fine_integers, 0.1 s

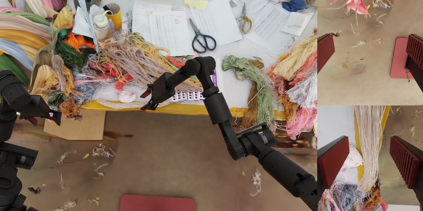R 515 104 43, -2 50 -87, -100 -9 -3, 52. L 369 483 103, -2 2 -100, 4 -100 -2, 86. Camera 28 28 1133, 40 1 -92, 6 -100 2
51478,10387,4338,-20190,18213,5079,5203,36866,48337,10267,-31205,-659,276,8560

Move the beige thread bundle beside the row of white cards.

51174,7141,8515,-20287,18108,4998,5402,36859,48348,10247,-31209,-652,274,8560
